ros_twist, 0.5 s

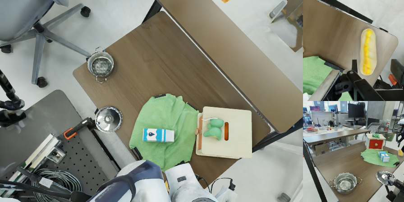R 471 -221 66, 0 0 -100, -88 -47 0, 58. Camera 454 -92 832, 14 21 -97, 82 -57 0

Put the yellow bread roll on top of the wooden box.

twist: {linear: {x: 0.008, y: -0.001, z: -0.055}, angular: {x: 0.00, y: 0.00, z: 0.00}}
gripper: {position: 0.058}
